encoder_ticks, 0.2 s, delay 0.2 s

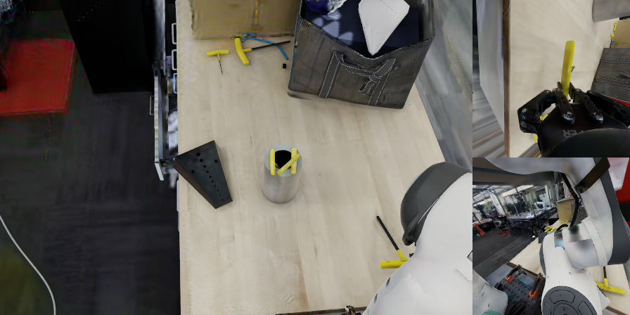R joints -40 22 -18 -148 104 132 -74, 325 -298 69, 71 11 -70, 69 10 72, 20. Camera -76 181 1197, 56 -4 -83, -9 -100 -1
1597,2297,1848,368,3227,3547,1211,20

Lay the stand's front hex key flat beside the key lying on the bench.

1594,2360,1846,383,3255,3546,1175,0
